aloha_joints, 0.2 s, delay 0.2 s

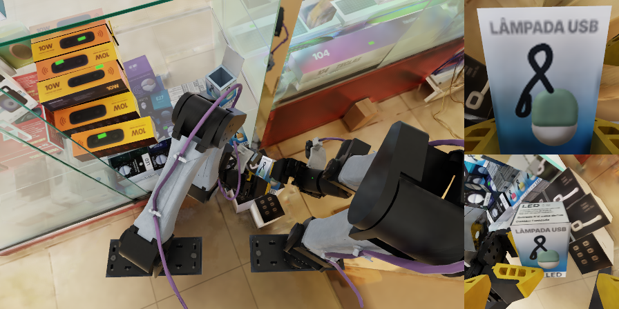R joints -32 93 18 -10 -34 -13, 195 -173 435, 36 44 -82, -20 -83 -53, 86. L joints -31 152 32 75 51 -21, 196 -111 361, -2 -90 -44, -54 -36 76, 55. Camera 8 -5 1116, 35 -2 -94, -3 -100 1
[-0.547, 2.645, 0.557, 1.305, 0.890, -0.364, 0.59, -0.557, 1.629, 0.316, -0.177, -0.598, -0.233, 0.92]

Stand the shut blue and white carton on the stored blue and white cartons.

[-0.547, 2.645, 0.557, 1.302, 0.887, -0.364, 0.55, -0.555, 1.625, 0.320, -0.146, -0.596, -0.231, 0.93]
